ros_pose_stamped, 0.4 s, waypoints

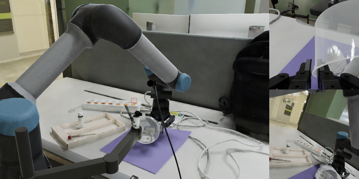R 485 -184 68, -84 -40 -36, -43 90 1, 8. Camera -352 -606 566, 79 51 -33, 54 -84 0
pose: {position: {x: 0.4853, y: -0.1844, z: 0.0681}, orientation: {x: 0.183, y: -0.805, z: 0.121, w: 0.551}}
gripper: {position: 0.0076}

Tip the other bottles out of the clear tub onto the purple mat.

pose: {position: {x: 0.4525, y: -0.2016, z: 0.0674}, orientation: {x: 0.173, y: -0.780, z: 0.129, w: 0.588}}
gripper: {position: 0.0003}
